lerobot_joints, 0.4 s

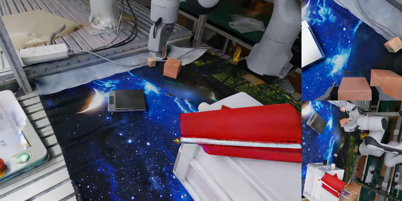R joints -8 14 -13 -141 11 154 66, 444 -183 137, 1 2 -100, -79 -61 -2, 30. Camera 841 307 453, -45 -60 -66, -83 56 6
{"j1.pos": -8.3, "j2.pos": 13.8, "j3.pos": -13.1, "j4.pos": -141.0, "j5.pos": 10.8, "j6.pos": 154.1, "j7.pos": 66.3, "grip.pos": 38}

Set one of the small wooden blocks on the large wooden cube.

{"j1.pos": -9.8, "j2.pos": 6.4, "j3.pos": -18.3, "j4.pos": -154.4, "j5.pos": 6.4, "j6.pos": 160.2, "j7.pos": 67.0, "grip.pos": 28}
